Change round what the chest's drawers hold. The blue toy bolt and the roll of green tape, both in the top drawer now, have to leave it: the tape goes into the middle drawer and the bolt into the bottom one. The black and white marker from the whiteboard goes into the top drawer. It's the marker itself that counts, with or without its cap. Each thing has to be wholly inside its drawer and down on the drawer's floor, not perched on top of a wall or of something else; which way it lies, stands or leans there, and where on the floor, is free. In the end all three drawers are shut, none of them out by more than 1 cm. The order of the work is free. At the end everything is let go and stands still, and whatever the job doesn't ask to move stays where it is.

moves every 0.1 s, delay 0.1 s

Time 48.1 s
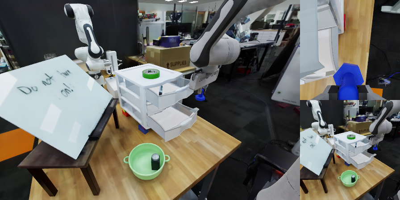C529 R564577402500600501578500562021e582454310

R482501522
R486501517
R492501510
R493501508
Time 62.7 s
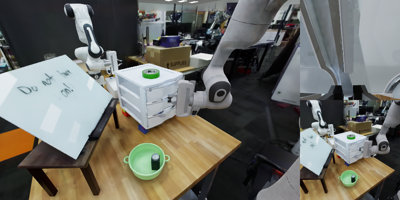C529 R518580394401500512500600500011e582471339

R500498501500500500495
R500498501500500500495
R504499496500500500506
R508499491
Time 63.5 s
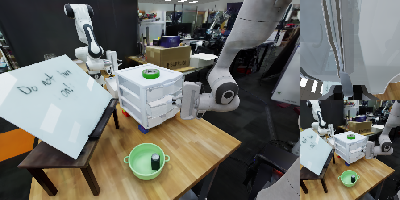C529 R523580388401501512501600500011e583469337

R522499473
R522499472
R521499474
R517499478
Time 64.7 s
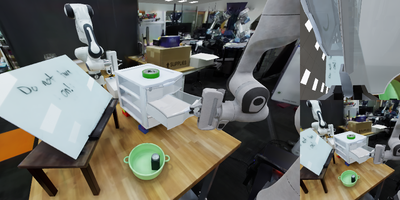C529 R540580368401501512501600499011e590464331

R506499492
R505499492
R503499495
R501500497
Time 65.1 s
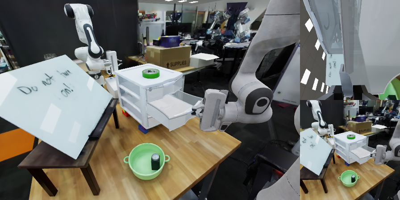C529 R541580365401501512501600499011e591464330

R501500498
R501500498
R501500498
R501500498
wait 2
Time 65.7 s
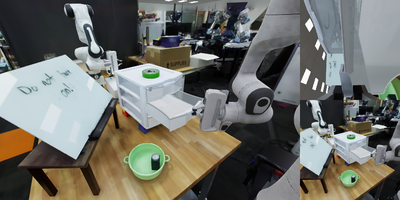C529 R542580365401501512500600500011e591464330

hold
hold
R500500500500500500522
R500500500500500500522
R500500500500500500515
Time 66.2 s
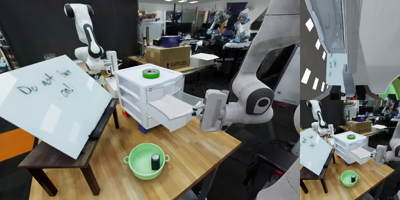C529 R542580365401500512500600500026e591464330

hold
hold
hold
hold
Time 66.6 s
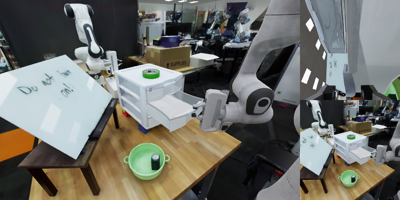C529 R542580365401500512500600500031e591463330

hold
R511500499
R523500497
R529479502500499498500
R524457507500498495500
R510448507500494488500
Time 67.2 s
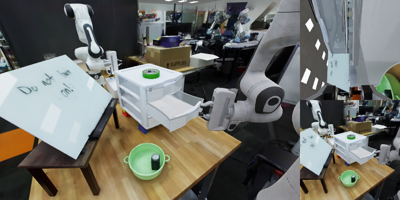C529 R550576365401502511502600500031e594461324

R502455502499492483500
R497465501499491483500
R497465504500492483500
R495469508501492483500
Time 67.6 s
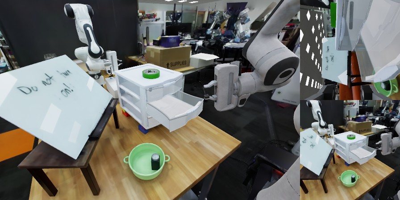C529 R552557367403524500524597502031e592450295

R491473512502492482500
R486481517502492483500
R484486519503492483500
R482492522504492483500
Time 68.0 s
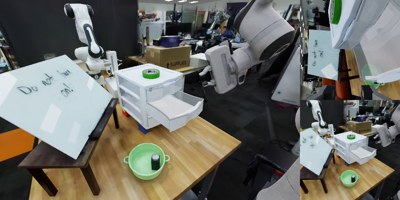C529 R548547373413548491548587510031e590450282

R480494524505492483500
R478498526506492484500
R478499527506493484500
R479499527506493484500
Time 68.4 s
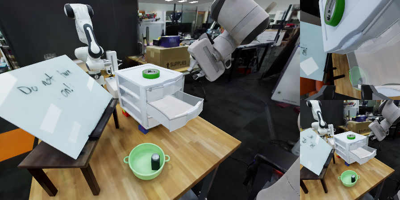C529 R540545382429569487565572523031e587450286

R478498527506493484500
R478498527506493484500
R478499527506492483500
R478498527505492483500
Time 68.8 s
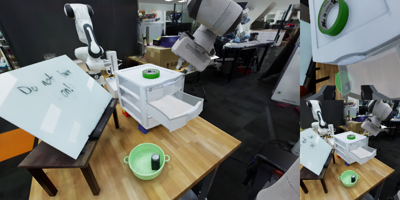C529 R531544393449585488577552537031e584450294

R479498528505493483500
R479498528506493484500
R478499527506493484500
R479499525505494485500
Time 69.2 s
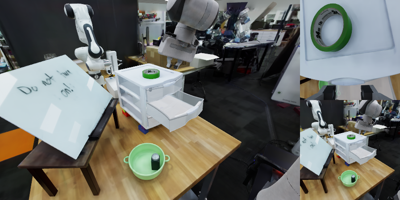C529 R522543404472595491582529550031e580453305

R483498522504495487500
R488498517503496490500
R494499508502498495500
R494500507501498496500
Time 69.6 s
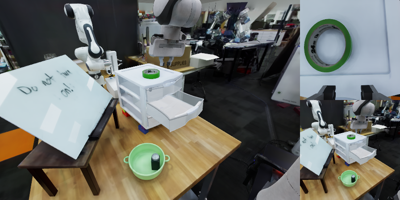C529 R516542412488599496581512557031e577456313

R494500508501498495500
R491500509501498494500
R493500507501498496500
R495500506501499497500
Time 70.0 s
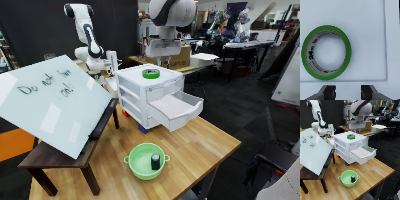C529 R514542415494600498580506560031e575457316

R496500506501499497500
R494501506501499496500
R494500505501499496500
R497500503
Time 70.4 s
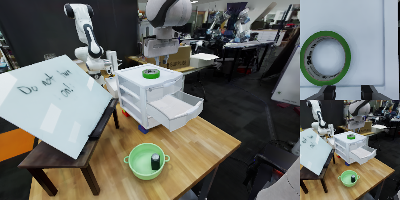C529 R512542418499600500579501561031e574459319

hold
hold
hold
hold
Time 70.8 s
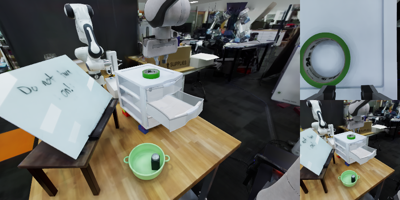C529 R512542418500600500579500561031e573460320

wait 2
R493506508
R487511516
R486519518
R490521514500499500500
R496519506
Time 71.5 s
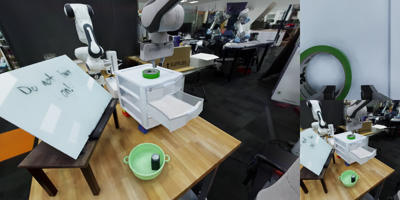C529 R507547423500600499579500562031e570463326

R498518502
R500512500
R500508500
R501502500501500500469
